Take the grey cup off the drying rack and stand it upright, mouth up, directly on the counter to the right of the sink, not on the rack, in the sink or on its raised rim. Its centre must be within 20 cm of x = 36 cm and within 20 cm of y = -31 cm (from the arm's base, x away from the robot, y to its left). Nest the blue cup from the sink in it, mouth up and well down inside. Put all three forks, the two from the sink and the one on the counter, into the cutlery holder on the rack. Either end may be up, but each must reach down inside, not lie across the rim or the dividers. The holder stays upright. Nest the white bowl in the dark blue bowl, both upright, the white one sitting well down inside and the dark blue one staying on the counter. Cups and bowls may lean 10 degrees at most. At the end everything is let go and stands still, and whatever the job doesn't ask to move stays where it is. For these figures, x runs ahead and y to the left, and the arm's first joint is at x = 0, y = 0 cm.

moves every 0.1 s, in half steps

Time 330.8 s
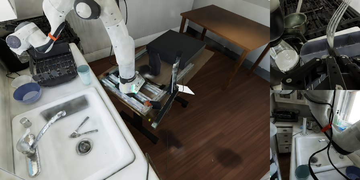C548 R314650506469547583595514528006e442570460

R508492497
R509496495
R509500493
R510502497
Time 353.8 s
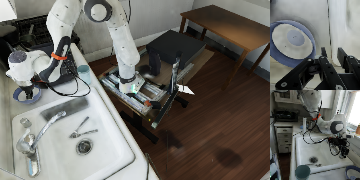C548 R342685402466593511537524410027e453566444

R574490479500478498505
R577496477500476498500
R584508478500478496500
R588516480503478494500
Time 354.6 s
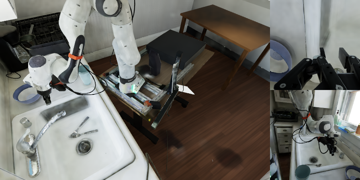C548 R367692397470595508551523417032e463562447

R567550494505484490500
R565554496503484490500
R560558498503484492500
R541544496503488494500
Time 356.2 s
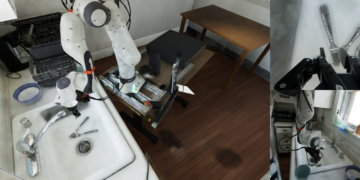C548 R399730397489599507571513431032e448571436

R479564472499490494500
R474558473498488496500
R474554473498490496500
R476548478498490496500
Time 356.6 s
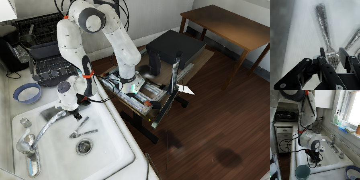C548 R400737395492599506573511433032e443575433

R476542478498490498500
R474536479498492498500
R474532479498492498500
R474532481498492498500
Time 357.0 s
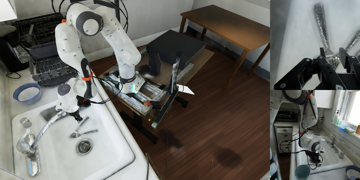C548 R401741394493600506575509434032e440578431

R476532480498492498500
R476528482498494498500
R476522482
R475516484
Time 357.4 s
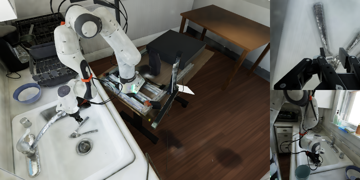C548 R401743394494600506575508435032e439580430

R475514484
R475512484
R479512486
R485510491
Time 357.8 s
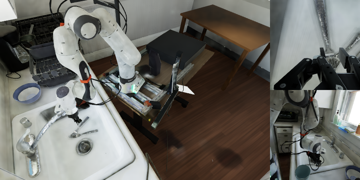C548 R399743392493600506577509436032e438581429

R492506495
hold
hold
R504496500
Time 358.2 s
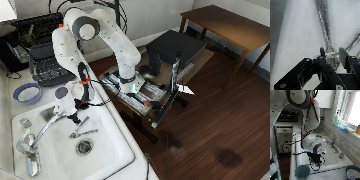C548 R397745392494600505577508436032e436582429

R504496502
R504496502
R504496502
R504496502
R504496502
R504496504
R504496504
R504496504
R504496502
R502496502
R500494502
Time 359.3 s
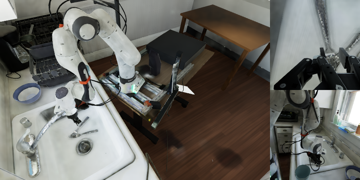C548 R398745392494600505577508436032e436582429

R500496502
hold
hold
hold
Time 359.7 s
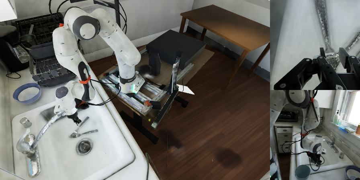C548 R398744392494600505577508436032e436582429

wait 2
R498530500
R496560500
R496576500
R497596494
R491608489
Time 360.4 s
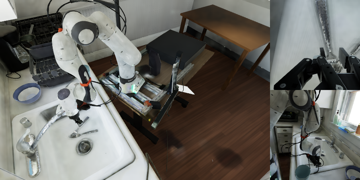C548 R399750394495600505577508436032e435585426

R487594485
R487580485
R487558485
R487542487
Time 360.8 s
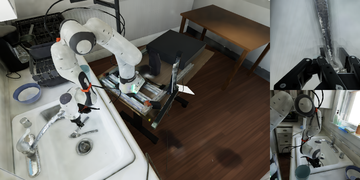C548 R398760394495600505577507437032e431594420

R487530487
R489526489
R491522489
R493522489
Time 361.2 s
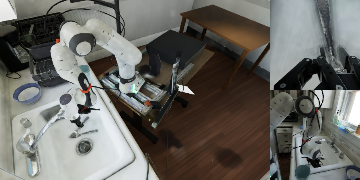C548 R398761393495600505577507437032e431595419

R495522489500502502468
R495522489500502502468
R495520489500502502472
R497516494500500502482
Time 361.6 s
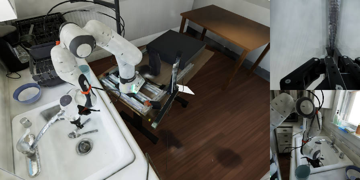C548 R397762392494600505577508436010e431596418

R498510498500500502490
R500508502500500500491
R500508502500500500491
R502508502
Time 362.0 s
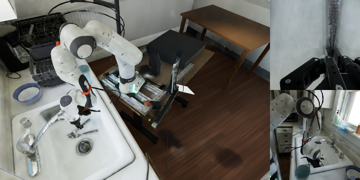C548 R397762392493600505577509436010e431597417

R502508502
R502508502
R502508502
R502470504
R501434506
R497388514500510502491
R496348526499518506491
R503362530500514504491
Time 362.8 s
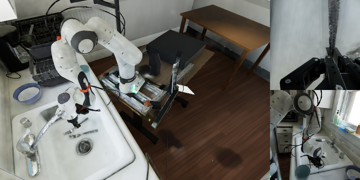C548 R393753391490599504573510432010e435590420

R510348541499518506491
R515342550501522506491
R513328555501528508491
R517362550501522506491
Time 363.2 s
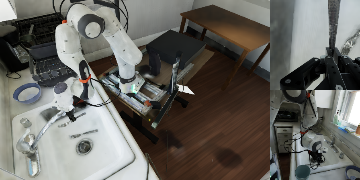C548 R391738393487599504566511426010e443578428

R517354552501522506491
R517354558499524506491
R512342563499528508491
R505336575499532510491
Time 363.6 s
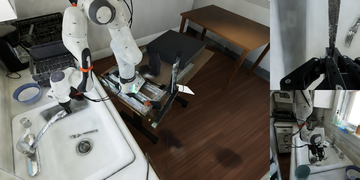C548 R389717397482598504554514417010e457566439

R512376565501524508491
R509380571499524508491
R504388583503526512491
R493382596506530517491
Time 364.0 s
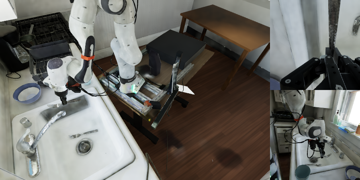C548 R386700404477597506542515410010e469560450

R481380613512532525491
R476380624517534532491
R476398622519532532491
R481414617517528530491
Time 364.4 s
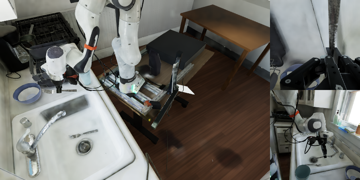C548 R379686418466593516524525406010e480558459

R482428609517526528491
R492448586514518519491
R490452585514518519491
R488452589516518520491
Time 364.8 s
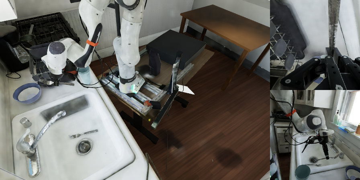C548 R375679427460589522512529405010e485558461

R481448599518522522491
R486454585516516518491
R484450587516518520491
R478446588518518522491
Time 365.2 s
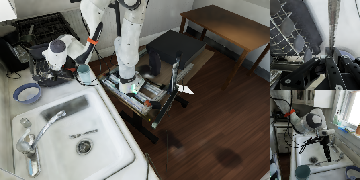C548 R370674438454583531499534406010e488558462

R471440598520522524491
R478448582516518520491
R476446584516518520491
R474444588518520522491
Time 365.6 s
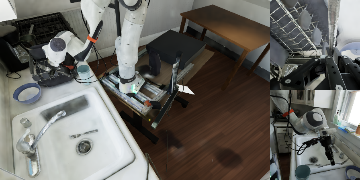C548 R365669447450578539487537408010e490558461

R469438595520522524491
R476446580518518520491
R474446582518518520491
R472444586518520522491
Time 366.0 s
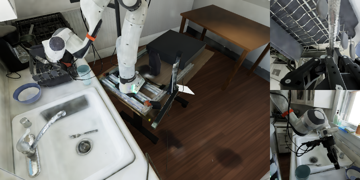C548 R361664456448572546476540411010e490558461

R467440593520522524491
R475450578516518518491
R472452580518518518491
R468452583518520520491
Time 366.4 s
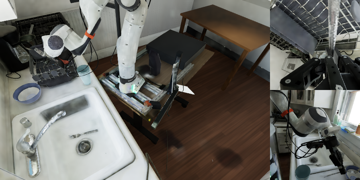C548 R357658466446564554464541416010e490558460

R463448593520522522491
R471458576516518518491
R471458578516518518491
R468458583518520520491
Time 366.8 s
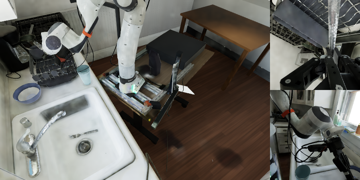C548 R351653477446556563451540423010e486558460

R465454595520524522491
R473462576517518516491
R472466580514518517491
R472464586514518517491
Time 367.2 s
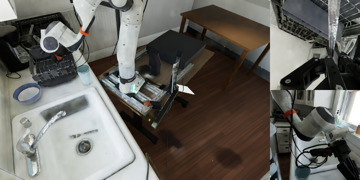C548 R347649487448548570440539430010e481558459

R468462599516522522491
R476468580515516515491
R476472582509514515491
R476474588505514515491
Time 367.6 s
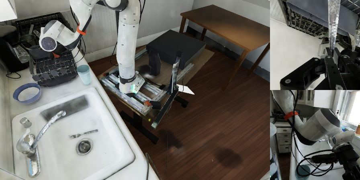C548 R343647498450542576432535436010e476558460

R475470598502514516491
R478474582503512512491
R481480573503508510491
R482484561503506510491
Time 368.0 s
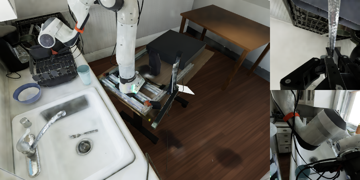C548 R340645508453539579426530440010e473559461

R485486557501504510491
R487486553501504508491
R489486547501502506491
R492486541
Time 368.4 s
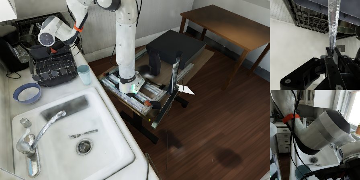C548 R338645514453538580422525442010e470559462

R493486535504500504491
R495486534
R495486534504502504491
R495486534
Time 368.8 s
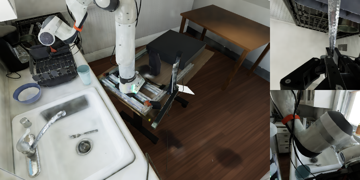C548 R337645517454538580421524443010e468560462

R497486530
R498486524
R500486518
R500484516
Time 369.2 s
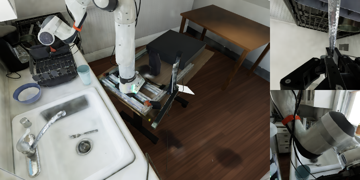C548 R336645519454537581420523444010e467560463

R503484514
R503484514
R505486513
R505490507
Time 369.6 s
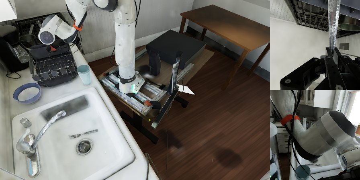C548 R336644521454536581421524444010e467560463

R504492500
R504492496
R505494494
R504496496
